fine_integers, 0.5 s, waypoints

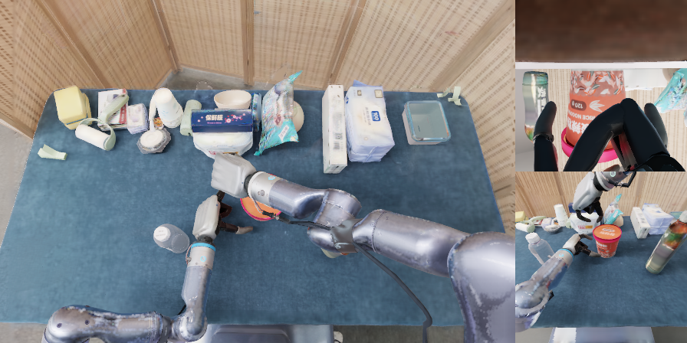R 464 25 152, -6 -12 -99, 35 93 -14, 26, tips -26 96 121, -38 125 134, -35 79 81, -47 80 67, -56 85 47. L 425 28 48, 36 -92 -17, 93 36 1, 105, tips 30 61 138, 37 160 133, 33 86 75, 49 85 63, 61 85 46. Camera 231 -14 828, 36 0 -93, 3 -100 1
46400,2467,15224,-5633,-30506,2051,2617,-2630,9581,12087,-3775,12479,13413,-3451,7871,8068,-4671,8020,6729,-5586,8499,4699,42539,2845,4794,10321,15007,-8638,10500,2971,6117,13840,3724,15988,13322,3287,8643,7523,4908,8463,6298,6070,8514,4599

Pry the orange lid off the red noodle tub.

46386,2455,15215,-5593,-30542,2072,2452,-2631,9579,12089,-3775,12482,13413,-3451,7871,8069,-4671,8020,6729,-5586,8499,4699,43305,-815,3581,11215,14618,-9395,10500,2971,6117,13840,3724,15987,13323,3287,8643,7523,4908,8463,6298,6070,8514,4599
